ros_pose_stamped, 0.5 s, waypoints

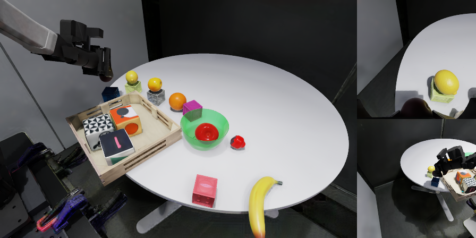R 427 250 125, 72 44 -53, 52 -85 0, 49. Camera 126 -430 484, 55 52 -65, 68 -73 0
pose: {position: {x: 0.4270, y: 0.2502, z: 0.1251}, orientation: {x: -0.842, y: -0.239, z: -0.465, w: 0.131}}
gripper: {position: 0.0493}

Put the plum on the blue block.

pose: {position: {x: 0.4255, y: 0.2489, z: 0.0931}, orientation: {x: -0.859, y: -0.235, z: -0.438, w: 0.120}}
gripper: {position: 0.0425}
